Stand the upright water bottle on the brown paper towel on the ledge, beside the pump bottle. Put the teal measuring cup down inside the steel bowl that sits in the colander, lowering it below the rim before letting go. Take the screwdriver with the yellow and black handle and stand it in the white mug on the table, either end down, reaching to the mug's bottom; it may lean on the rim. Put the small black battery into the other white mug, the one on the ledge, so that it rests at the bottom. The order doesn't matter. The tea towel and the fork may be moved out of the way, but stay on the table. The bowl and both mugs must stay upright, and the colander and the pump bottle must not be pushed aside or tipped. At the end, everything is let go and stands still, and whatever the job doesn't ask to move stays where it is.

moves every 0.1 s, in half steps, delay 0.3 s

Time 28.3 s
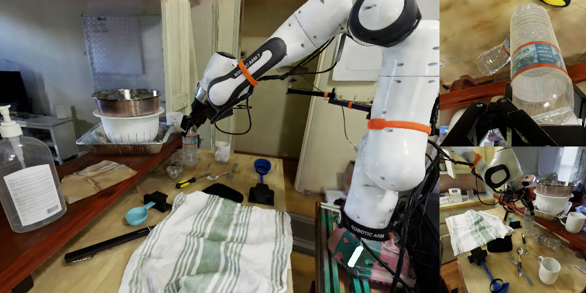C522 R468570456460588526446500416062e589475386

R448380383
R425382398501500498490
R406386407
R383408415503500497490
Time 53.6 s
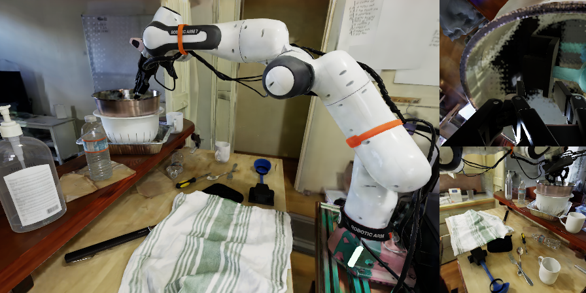C522 R413534475449584520535541416038e548505403

R560392462
R589434479497498495500
R615478496495496490500
R638536506492492485500
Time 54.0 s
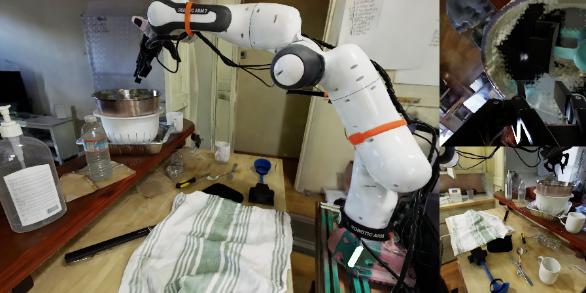C522 R420515471447582520535543417038e555497400

R654572512490490481500
R655604505489488480500
R646620494489488480500
R626636480489486482500
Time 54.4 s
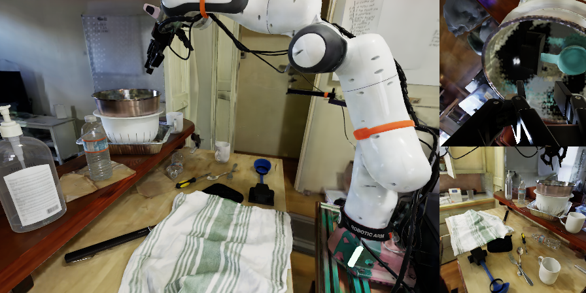C522 R437517473453587516541537417038e565488397

R610644471489486485500
R590652467491488489500
R575654465489490491500
R564656468491490492500
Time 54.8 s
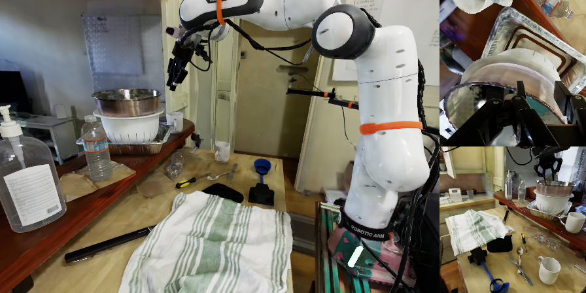C522 R454535472463593508551527418038e574482395

R557654470490490494500
R552652479490490494500
R551652486490490494500
R548652499491492495500
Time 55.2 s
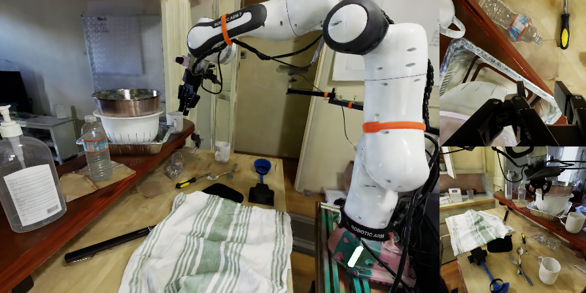C522 R465560467472596501559517421038e577480394

R542656510491492495500
R540660518490492494500
R537662524490492494500
R526652528493494496500
